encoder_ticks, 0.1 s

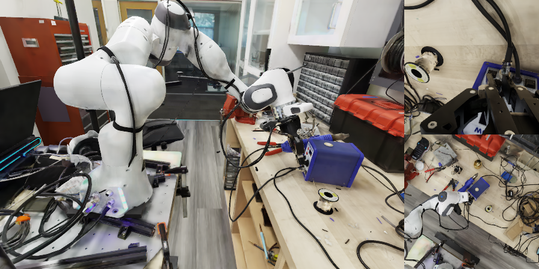R joints 88 62 -66 -122 48 150 7, 590 124 71, 32 -40 -86, 24 91 -34, 17. Camera 209 -479 465, 2 90 -44, 100 -1 3
3048,2749,1296,657,2593,3752,2128,17

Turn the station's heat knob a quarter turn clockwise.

3029,2704,1316,640,2635,3790,2087,0
